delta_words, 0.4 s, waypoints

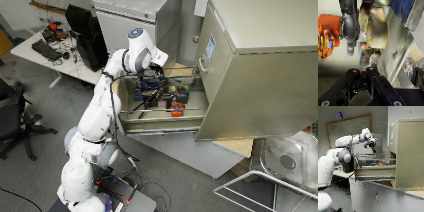R 26 699 704, 36 91 20, -21 -14 97, 42. Camera 1104, 0 82 57, 100 0 0

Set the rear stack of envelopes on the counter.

R right 42 down 120 away 14 tipnear 4 cw 2 tipleft 5
